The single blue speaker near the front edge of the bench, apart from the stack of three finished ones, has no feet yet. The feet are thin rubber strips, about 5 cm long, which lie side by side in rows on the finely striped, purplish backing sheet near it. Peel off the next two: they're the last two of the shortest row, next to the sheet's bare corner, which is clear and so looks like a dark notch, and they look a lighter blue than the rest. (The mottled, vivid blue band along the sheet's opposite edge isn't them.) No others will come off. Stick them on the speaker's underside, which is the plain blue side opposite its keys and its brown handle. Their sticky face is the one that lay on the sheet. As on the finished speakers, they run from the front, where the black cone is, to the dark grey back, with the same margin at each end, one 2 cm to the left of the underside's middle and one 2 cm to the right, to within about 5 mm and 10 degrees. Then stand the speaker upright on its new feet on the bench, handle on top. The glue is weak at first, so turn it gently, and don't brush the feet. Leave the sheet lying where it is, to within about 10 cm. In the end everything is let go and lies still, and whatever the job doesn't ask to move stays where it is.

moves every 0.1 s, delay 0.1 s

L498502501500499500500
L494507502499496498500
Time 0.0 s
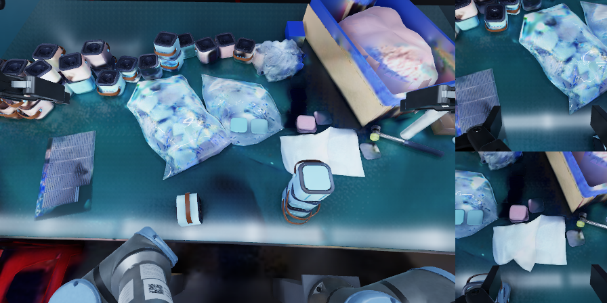C563 R593588319501587549600501496087 L413589324501589546600501495087

L487516505498492496500
L480525507496487494500
L473534508495483493500
L469541508494479492500
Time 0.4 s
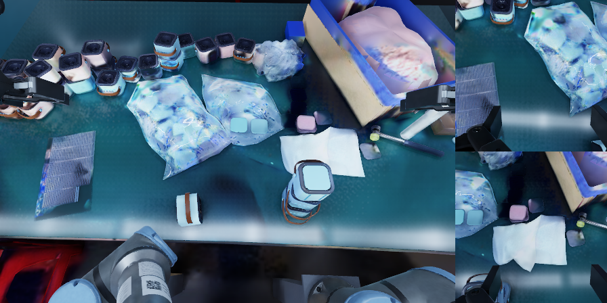C563 R593588319501587549600501496087 L407596326501590543599495509087

L465548507493476491500
L464554506493474490500
L462559503492471490500
L463564500492469490500
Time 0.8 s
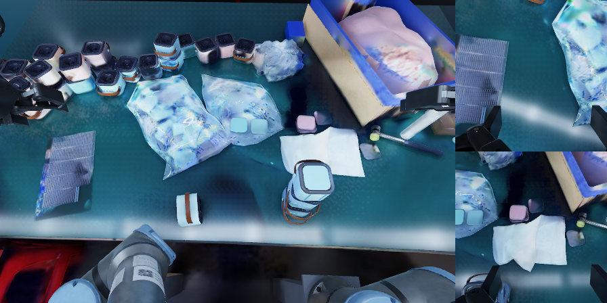C563 R593588319501587549600501496087 L394615329499594535590486540087

L465567496491467490500
L468570492492467491500
L471570488491466491500
L474569484491466492500
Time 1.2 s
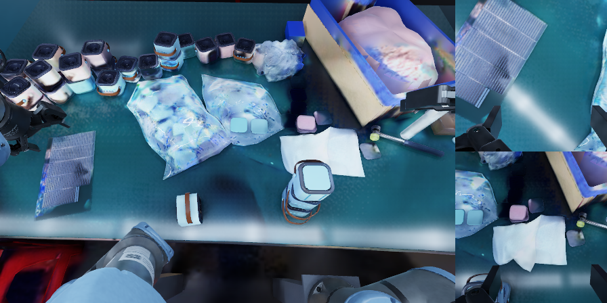C563 R593588319501587549600501496087 L382640327498597524564483575087

L479567481491466493500
L483564478492467494500
L488560477492469495500
L491555476493471496500
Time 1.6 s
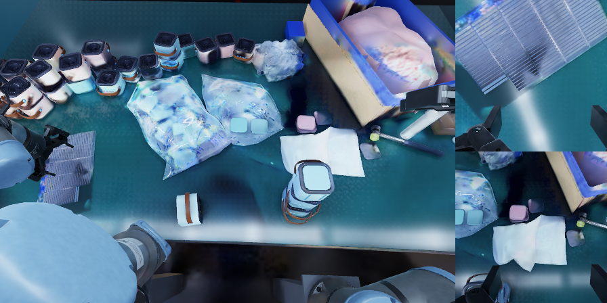C563 R593588319501587549600501496087 L375663319498599512526489596087

L494549476493474497500
L496542477494476497500
L499535480494479498500
L500529483495483498500
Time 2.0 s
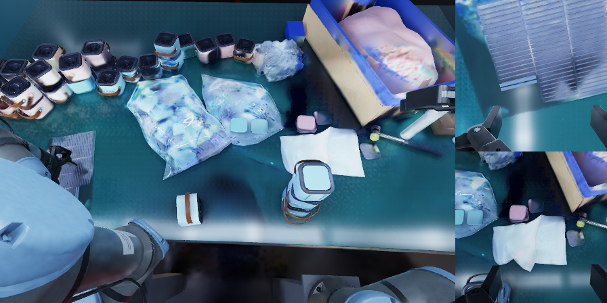C563 R593588319501587549600501496087 L374679311500600503495497600087

L501521487496488499500
L500513492498493499500
L500505497499497500500
hold
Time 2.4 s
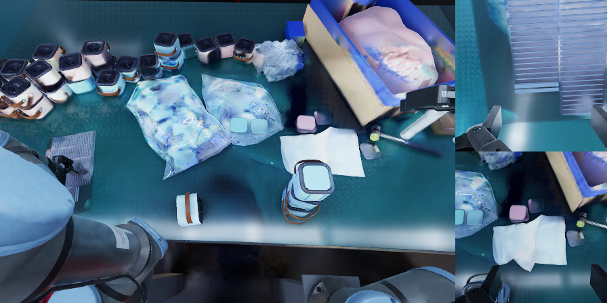C563 R593588319501587549600501496087 L374685308500600500484500599087

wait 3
R496502502499499500500
R485506508496498501500
R467514516491495503500
R448521523485493504500
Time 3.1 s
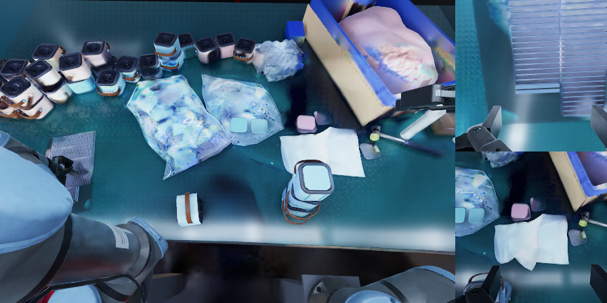C563 R588590321498589545600502499087 L374685308500600500484500599087

R431530527480491505500
R416537527476490505500
R403545523473490504500
R393552515471490503500
